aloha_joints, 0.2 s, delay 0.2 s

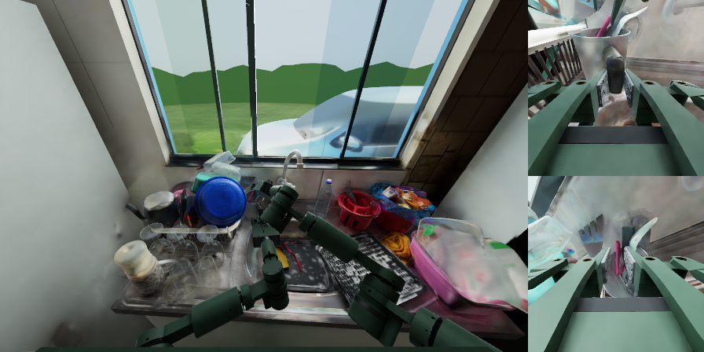R joints 155 -118 41 48 2 -61 -98, 750 37 147, 77 32 -55, -7 -82 -57, 22. L joints -104 -125 152 -55 71 76 -82, 668 16 69, 93 11 -34, 12 -99 0, 23. Torso joints 172. Base. Camera 104 0 631, 85 0 -53, 0 -100 0
[-1.820, -2.187, 2.650, -0.967, 1.240, 1.328, -1.425, 0.27, 2.706, -2.058, 0.713, 0.832, 0.036, -1.067, -1.708, 0.26, 0.172, 0.000, 0.000, 0.000]

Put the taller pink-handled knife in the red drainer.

[-1.820, -2.187, 2.650, -0.967, 1.240, 1.328, -1.425, 0.22, 2.729, -2.073, 0.714, 0.765, 0.048, -1.023, -1.705, 0.25, 0.172, 0.000, 0.000, 0.000]
